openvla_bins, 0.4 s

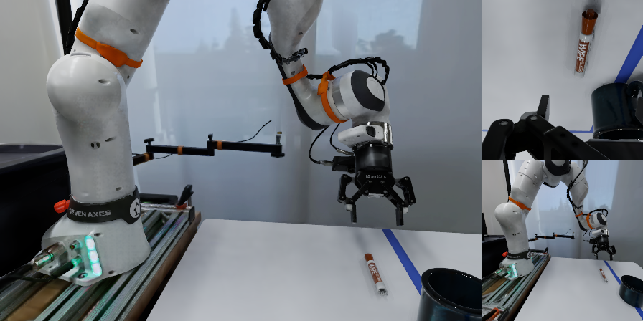R 284 135 631, -8 94 -32, 99 3 -16, 88. Camera 418, -1 -96 -28

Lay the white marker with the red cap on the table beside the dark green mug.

done
